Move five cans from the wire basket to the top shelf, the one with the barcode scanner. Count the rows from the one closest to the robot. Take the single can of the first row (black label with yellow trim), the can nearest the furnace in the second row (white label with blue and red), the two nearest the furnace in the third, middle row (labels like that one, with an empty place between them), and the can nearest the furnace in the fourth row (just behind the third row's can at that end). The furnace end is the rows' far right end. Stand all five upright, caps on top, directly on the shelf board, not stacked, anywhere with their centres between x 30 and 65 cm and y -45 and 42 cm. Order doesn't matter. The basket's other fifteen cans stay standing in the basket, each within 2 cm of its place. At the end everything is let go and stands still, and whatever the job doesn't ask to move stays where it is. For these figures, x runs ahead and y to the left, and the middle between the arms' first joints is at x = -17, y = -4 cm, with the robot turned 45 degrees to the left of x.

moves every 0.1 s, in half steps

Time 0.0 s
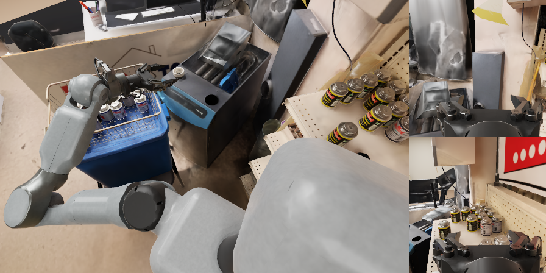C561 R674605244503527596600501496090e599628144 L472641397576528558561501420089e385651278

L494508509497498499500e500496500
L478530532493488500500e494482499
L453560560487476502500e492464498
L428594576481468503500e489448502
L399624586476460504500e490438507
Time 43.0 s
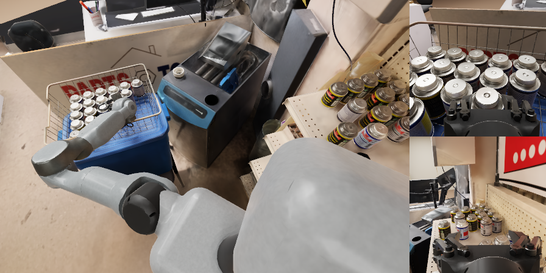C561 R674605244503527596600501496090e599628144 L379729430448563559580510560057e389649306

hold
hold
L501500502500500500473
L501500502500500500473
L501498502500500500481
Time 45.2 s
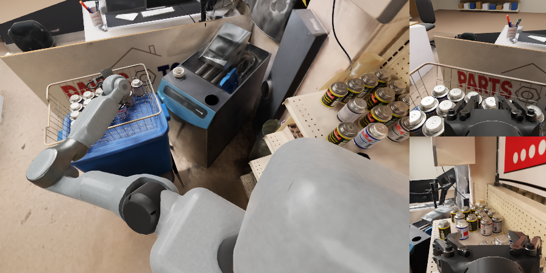C561 R674605244503527596600501496090e599628144 L381690435447554565579504561031e389651302

L498506497
L498504497
L499504498
hold
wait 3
L511524483497500499527
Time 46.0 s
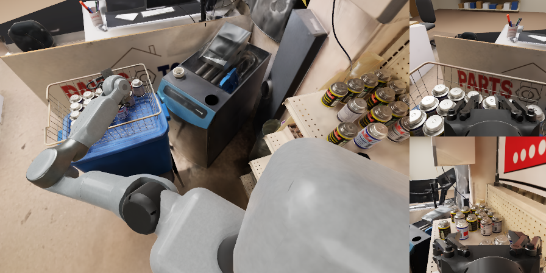C561 R674605244503527596600501496090e599628144 L381691435447554565579504561034e389652301

L522548468492500498527
L522546471492502498519
L521538474494502499505
L522542471494500499500
L520544472492500498500
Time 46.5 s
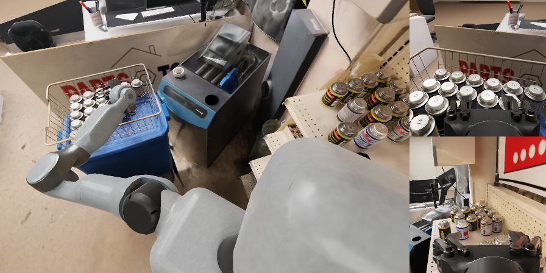C561 R674605244503527596600501496090e599628144 L386703427448559561579507561057e388654298

L513524484
L509518489
L510522486497500499500
L509524485
L508518487497500499500
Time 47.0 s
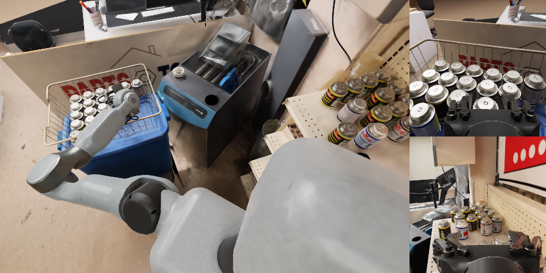C561 R674605244503527596600501496090e599628144 L389708424448561560579508560057e388654298

L507516488
L506512491497502499500
L506512491
L506512491497500499500
L507512493e498492504
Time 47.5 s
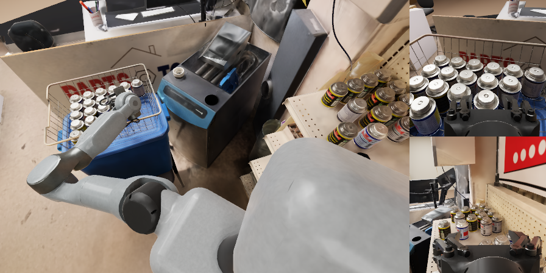C561 R674605244503527596600501496090e599628144 L390711422449563559579509560057e388654297

L505506497
hold
hold
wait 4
L487522516
L474546529
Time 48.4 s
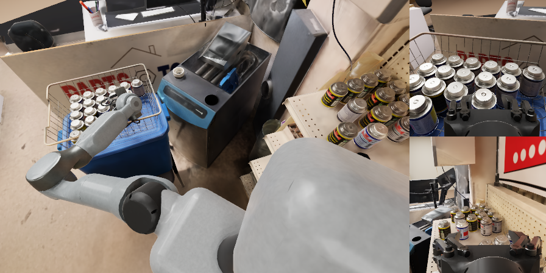C561 R674605244503527596600501496090e599628144 L390714424449563559580508559057e388652299

L464554529
L472536519
L478528514
L481528515498500501500
L482528512
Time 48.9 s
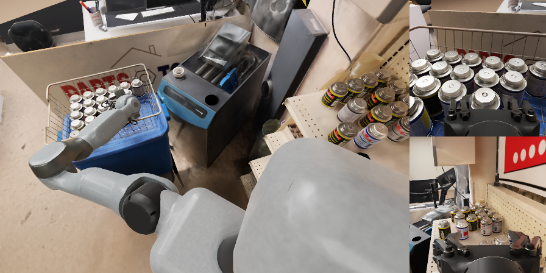C561 R674605244503527596600501496090e599628144 L385724429449563559580509559057e389648305

L483522511
L487518509
L488514508
L490510507
L490510507
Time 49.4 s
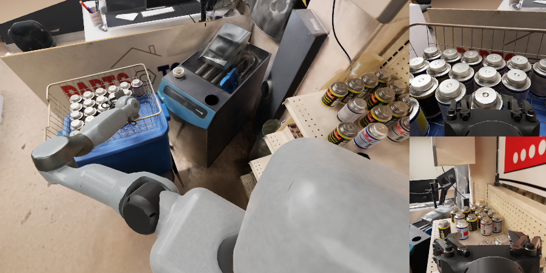C561 R674605244503527596600501496090e599628144 L383728431449563558580510559057e390646309

L491512508
L493512507
L492506503
L496500501
hold
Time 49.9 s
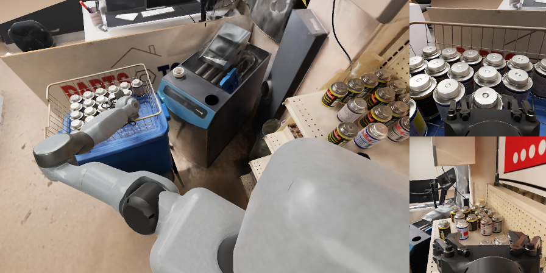C561 R674605244503527596600501496090e599628144 L382729432449563558580510559057e390645310

hold
hold
L497502499500500500473
L497502499500500500473
L497502499500500500481
